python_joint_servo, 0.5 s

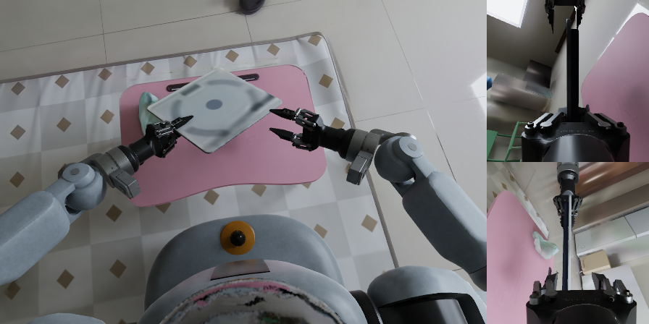R joints -81 36 23 111 -24 33 -16, 430 -130 217, 54 81 -24, 41 0 91, 56. L joints 31 -24 40 -106 16 -16 -4, 476 71 185, 53 -80 -27, -43 2 -90, 16. Camera 83 -4 1015, 30 -5 -95, -15 -99 0
right.servo_j([-1.417, 0.631, 0.407, 1.929, -0.427, 0.568, -0.284])
right.gripper.move(0.056)
left.servo_j([0.544, -0.410, 0.693, -1.851, 0.277, -0.272, -0.074])
left.gripper.move(0.016)

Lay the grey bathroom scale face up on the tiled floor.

right.servo_j([-1.417, 0.628, 0.405, 1.929, -0.424, 0.567, -0.280])
left.servo_j([0.534, -0.412, 0.685, -1.857, 0.269, -0.281, -0.084])
left.gripper.move(0.000)
